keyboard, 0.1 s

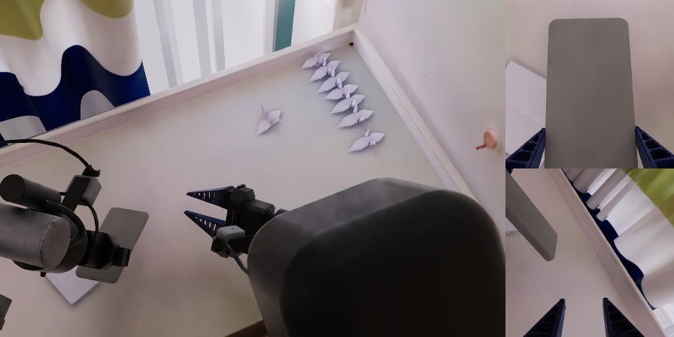R -108 996 457, -92 16 36, 16 -69 71, 33. L -247 1000 368, 20 93 29, 96 -14 -22, 75. Camera 1098, 0 88 47, 100 0 0

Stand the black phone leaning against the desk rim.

R> a14 r2 s15 i4 q3 j1 L> a7 r4 s1 k1 e5 l1 x41
